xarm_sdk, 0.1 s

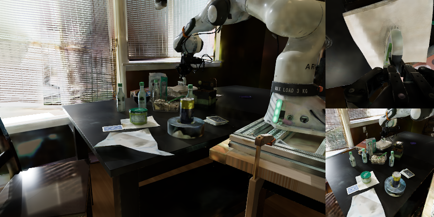R 786 -365 165, 34 -15 -93, 44 90 1, 13. Camera -184 778 309, 70 -67 -24, -70 -72 0
arm.set_servo_cartesian([786.5, -364.8, 165.3, 179.2, 21.9, 153.6])
arm.set_gripper_position(125)

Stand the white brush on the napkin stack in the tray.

arm.set_servo_cartesian([787.3, -359.5, 160.4, 180.0, 20.9, 155.3])
arm.set_gripper_position(2)
